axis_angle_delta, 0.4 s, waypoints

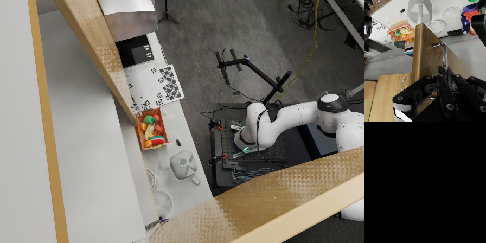R 125 350 592, 77 -16 -61, 19 98 -2, 10. Camera 425 383 1474, 0 -33 -94, -100 -1 0

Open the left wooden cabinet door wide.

position: -1.4 0.1 0.3; rotation: 0.55 0.71 -0.43 3.4; gripper: 2.4
